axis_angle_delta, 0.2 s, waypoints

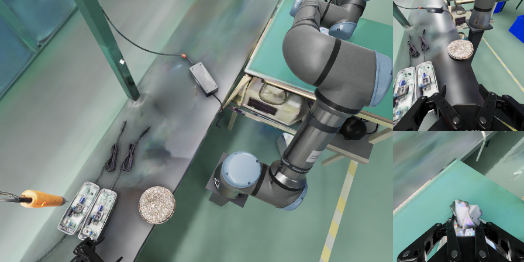R -27 -1050 99, 24 -22 -95, -69 -72 0, 42. L 264 106 84, -15 -55 -82, -96 27 0, 87. Camera 49 -90 1073, 15 -29 -95, -89 -46 0

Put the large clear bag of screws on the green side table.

right position: -0.3 0.1 1.7; rotation: -0.70 -0.71 0.00 6.3; gripper: 0.5
left position: 0.0 0.0 0.0; rotation: 0.38 0.85 0.35 0.1
